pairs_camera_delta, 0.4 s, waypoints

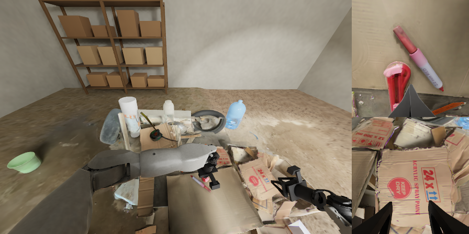R 525 334 579, -20 9 98, 97 -15 21, 45. L 163 345 653, -1 81 58, -97 13 -20, 0. Base. Camera 727, 0 -81 -58

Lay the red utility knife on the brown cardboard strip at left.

R: position x=+1 y=-1 z=+0 rotation rx=+0.1 ry=+0.1 rz=-0.1 grip=+1 | L: position x=-2 y=-19 z=+19 rotation rx=-0.4 ry=+1.9 rz=+1.9 grip=+41 | base forward=+0 left=+0 turn_left=+0.0
